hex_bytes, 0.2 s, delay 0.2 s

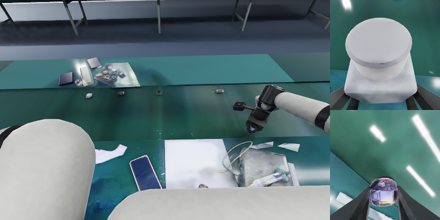R 384 595 457, 0 100 1, 64 -1 77, 33. L -490 566 381, -8 51 86, 100 0 9, 53. Base. Camera 630, -1 71 70, 100 2 0

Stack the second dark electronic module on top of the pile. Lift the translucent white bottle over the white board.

7F58047FE800800800FFB80F7F77FF80E811800DA8800800800
